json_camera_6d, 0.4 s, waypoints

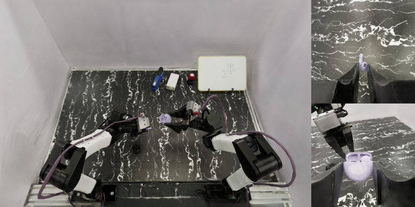R 59 69 883, -96 -27 3, 25 -82 51, 50. L -48 129 973, 84 4 54, 18 92 -36, 13. Camera 975, 0 -54 -84
{"right": {"position": [0.059, 0.069, 0.883], "rotation": [0.116, -0.499, -0.859, 0.249, -0.822, 0.511], "gripper": 0.050}, "left": {"position": [-0.048, 0.129, 0.973], "rotation": [0.509, -0.399, -0.763, 0.185, 0.916, -0.356], "gripper": 0.013}}

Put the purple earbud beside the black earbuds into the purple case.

{"right": {"position": [0.059, 0.069, 0.883], "rotation": [0.115, -0.497, -0.860, 0.249, -0.823, 0.510], "gripper": 0.038}, "left": {"position": [-0.062, 0.081, 0.886], "rotation": [0.650, -0.047, -0.759, -0.141, 0.973, -0.182], "gripper": 0.008}}
